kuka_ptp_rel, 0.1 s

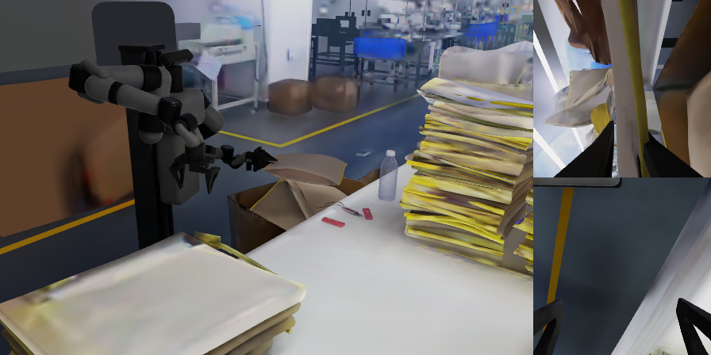R joints -85 111 -83 -129 2 7 -77, 236 -359 174, -5 2 -100, 100 1 -5, 89. L joints 57 15 62 -121 -52 -52 9, 224 424 5, 100 -3 -5, -5 1 -100, 17. Camera 896 -1604 713, -31 89 -34, 94 33 0

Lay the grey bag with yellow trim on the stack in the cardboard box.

R: GRIP(89.1)
L: PTP_REL {A1 -1.46, A2 -1.07, A3 -0.17, A4 1.85, A5 -2.55, A6 1.97, A7 -0.39}
L: GRIP(0.0)
